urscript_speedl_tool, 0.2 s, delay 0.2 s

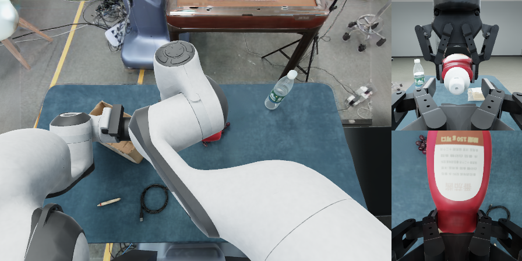R -34 603 259, 0 100 0, 3 0 -100, 48. L -83 605 257, 100 2 0, 0 1 -100, 70. Camera 883, 0 92 39, 100 0 0

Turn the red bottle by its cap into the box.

speedl(in_tool([0.000, 0.000, 0.000, 0.00, 0.00, 0.00]), a=5) # right
rq_move(228) # right
speedl(in_tool([-0.002, 0.000, 0.001, 0.02, -0.01, 0.00]), a=5) # left
rq_move(165) # left
